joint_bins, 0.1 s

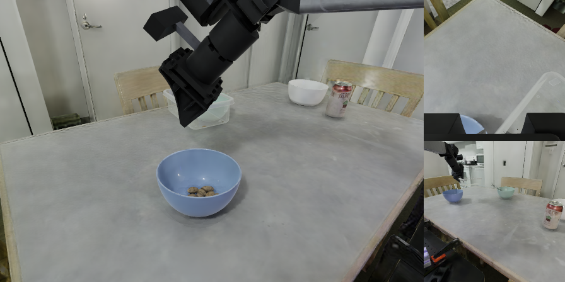R joints 26 142 137 -43 1 -11, 551 260 141, 61 28 -74, 55 -82 14, 20. Camera 202 511 323, 66 -59 -47, -65 -76 4

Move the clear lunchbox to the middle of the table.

126 125 122 131 128 128 0
